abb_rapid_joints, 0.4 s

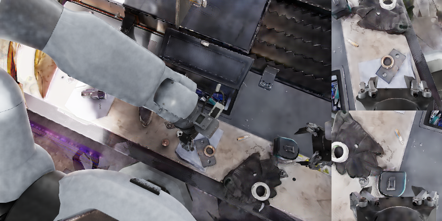R joints -94 -27 50 100 28 1 -74, 392 -380 81, -3 14 -99, 96 28 0, 90. L joints 106 77 -77 -121 -95 23 17, 285 -84 79, -5 -35 -94, -97 25 -5, 61. Camera 144 -30 773, 27 12 -96, 40 -91 0
T_ROB_R: MoveAbsJ [-93.6,-26.7,50.0,99.9,28.1,0.9,-74.2], vmax, fine, tool0;
T_ROB_R: g_MoveTo 89.8;
T_ROB_L: MoveAbsJ [105.6,77.3,-77.0,-120.7,-94.9,23.2,16.9], vmax, fine, tool0;
T_ROB_L: g_MoveTo 61.1;

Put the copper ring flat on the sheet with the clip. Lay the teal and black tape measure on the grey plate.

T_ROB_R: MoveAbsJ [-92.1,-28.7,45.4,100.1,29.3,2.3,-71.4], vmax, fine, tool0;
T_ROB_L: MoveAbsJ [110.3,81.2,-79.6,-116.0,-93.7,25.2,18.9], vmax, fine, tool0;
T_ROB_L: g_MoveTo 59.9;
